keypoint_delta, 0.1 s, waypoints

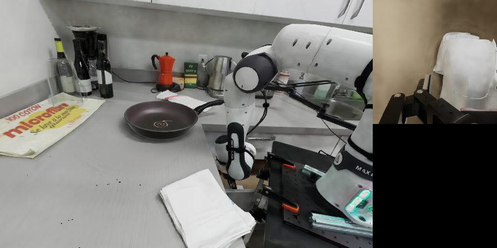R 317 735 700, 35 94 2, 7 0 -100, 85. Camera 805, 4 45 89, 100 -9 0

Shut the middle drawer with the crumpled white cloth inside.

R484436488500500496501500505
